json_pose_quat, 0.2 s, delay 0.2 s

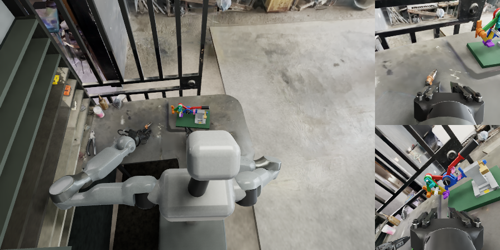R 439 28 133, 86 39 -34, 8 -74 -66, 26. L 465 286 69, 70 -27 -66, -32 -95 4, 28. Camera -184 39 1283, 49 -1 -87, -2 -100 0
{"right": {"position": [0.439, 0.028, 0.133], "rotation": [0.329, -0.805, 0.143, -0.473], "gripper": 0.026}, "left": {"position": [0.465, 0.286, 0.069], "rotation": [0.085, 0.900, -0.140, 0.403], "gripper": 0.028}}

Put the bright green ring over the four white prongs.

{"right": {"position": [0.439, 0.029, 0.133], "gripper": 0.027}, "left": {"position": [0.418, 0.327, 0.046], "rotation": [0.075, 0.915, -0.205, 0.339], "gripper": 0.029}}
